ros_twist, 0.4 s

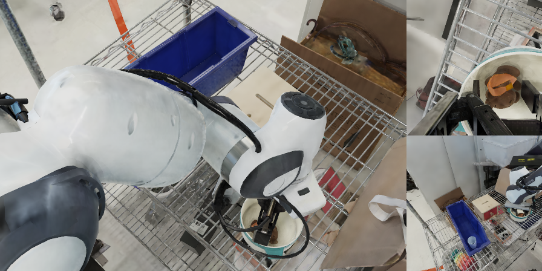R 619 -98 24, -21 -11 -97, 87 43 -24, 52. Camera 315 -229 903, 37 37 -86, 71 -71 0

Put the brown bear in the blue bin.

twist: {linear: {x: 0.000, y: 0.000, z: 0.001}, angular: {x: 0.00, y: 0.00, z: 0.00}}
gripper: {position: 0.052}
